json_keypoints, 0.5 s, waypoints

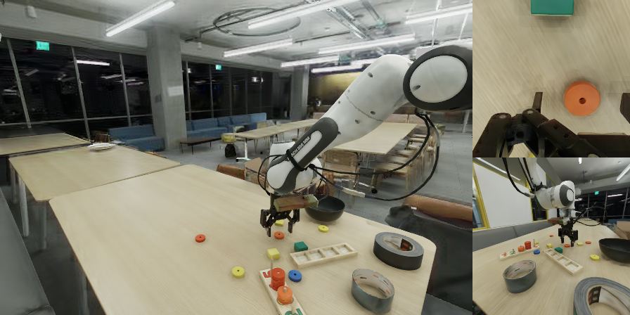R 616 -81 14, -1 0 -100, 49 87 0, 78. Camera 195 557 500, 69 -68 -25, -71 -71 -2
{"arm": {"points": [616.4, -80.4, 133.6, 591.5, -123.2, 13.9, 639.9, -38.0, 13.4]}}

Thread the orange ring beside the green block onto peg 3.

{"arm": {"points": [615.9, -80.5, 134.9, 602.1, -103.8, 15.0, 628.5, -57.3, 14.8]}}
